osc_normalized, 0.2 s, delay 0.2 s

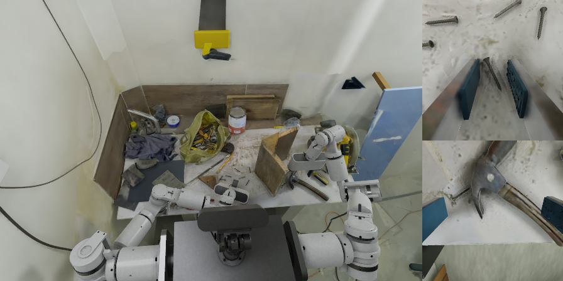R 403 -423 92, -2 1 -100, -2 -100 0, 94. L 387 -93 15, 49 -23 -84, -41 -91 1, 27. Camera -103 48 1203, 56 -2 -83, -7 -100 -2

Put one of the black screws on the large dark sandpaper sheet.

[0.000, 0.000, 0.000, 0.000, 0.000, 0.000, -1.00, 0.001, 0.000, 0.002, 0.000, 0.000, 0.000, 1.00]
